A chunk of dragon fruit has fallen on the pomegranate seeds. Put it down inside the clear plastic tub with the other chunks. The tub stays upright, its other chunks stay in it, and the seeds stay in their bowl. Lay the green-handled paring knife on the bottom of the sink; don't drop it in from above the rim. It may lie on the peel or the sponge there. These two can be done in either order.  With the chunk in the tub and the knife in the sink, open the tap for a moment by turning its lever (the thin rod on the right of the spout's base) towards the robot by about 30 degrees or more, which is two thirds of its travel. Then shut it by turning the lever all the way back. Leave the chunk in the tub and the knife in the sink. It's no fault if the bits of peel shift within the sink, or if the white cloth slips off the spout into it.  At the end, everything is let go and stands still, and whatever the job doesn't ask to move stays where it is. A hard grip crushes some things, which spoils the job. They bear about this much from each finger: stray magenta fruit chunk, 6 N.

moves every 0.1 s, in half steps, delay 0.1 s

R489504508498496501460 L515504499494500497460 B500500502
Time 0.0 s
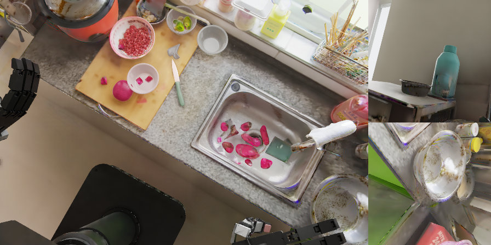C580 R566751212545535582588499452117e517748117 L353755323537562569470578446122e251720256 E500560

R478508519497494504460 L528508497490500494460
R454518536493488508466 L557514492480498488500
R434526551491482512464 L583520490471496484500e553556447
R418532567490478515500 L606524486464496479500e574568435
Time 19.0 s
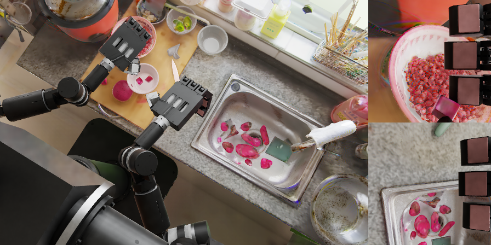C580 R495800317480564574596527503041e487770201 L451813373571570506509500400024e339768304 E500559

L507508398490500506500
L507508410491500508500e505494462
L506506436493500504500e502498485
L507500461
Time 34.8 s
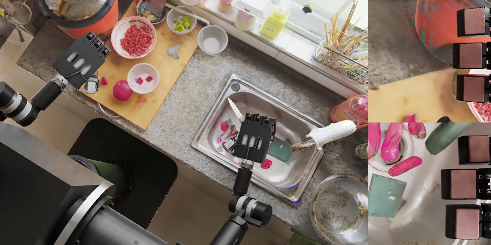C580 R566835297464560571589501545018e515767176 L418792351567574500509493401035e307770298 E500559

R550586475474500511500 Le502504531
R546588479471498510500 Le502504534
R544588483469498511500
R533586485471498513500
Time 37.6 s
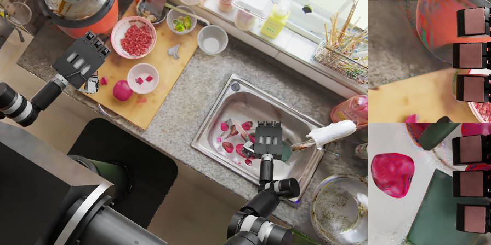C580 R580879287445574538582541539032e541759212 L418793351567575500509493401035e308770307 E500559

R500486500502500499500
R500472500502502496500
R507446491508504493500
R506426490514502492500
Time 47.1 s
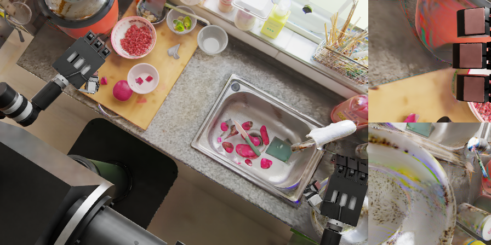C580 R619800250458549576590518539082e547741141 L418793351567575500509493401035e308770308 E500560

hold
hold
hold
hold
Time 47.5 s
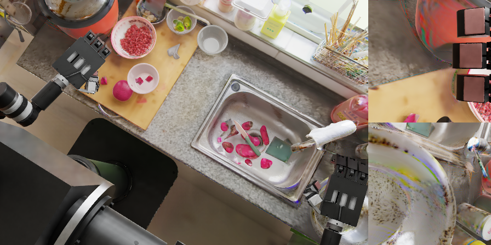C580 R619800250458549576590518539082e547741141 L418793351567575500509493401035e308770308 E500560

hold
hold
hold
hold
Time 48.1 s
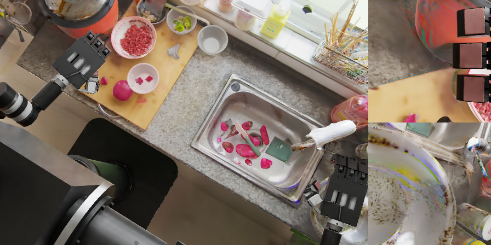C580 R619800250458549576590518539082e547741141 L418793351567575500509493401035e308770308 E500560

done
